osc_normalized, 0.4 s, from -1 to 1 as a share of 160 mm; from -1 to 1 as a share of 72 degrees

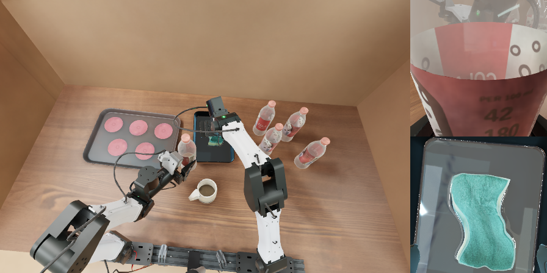R 499 -40 98, 42 9 -90, 18 -98 -2, 91. L 330 59 163, 78 -61 -16, -61 -79 2, 62. Camera 26 -20 895, 48 2 -88, 8 -100 2

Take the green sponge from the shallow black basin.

[0.000, 0.001, -0.015, -0.002, -0.001, 0.002, -0.83, 0.002, 0.013, -0.001, 0.000, 0.000, -0.003, 0.01]
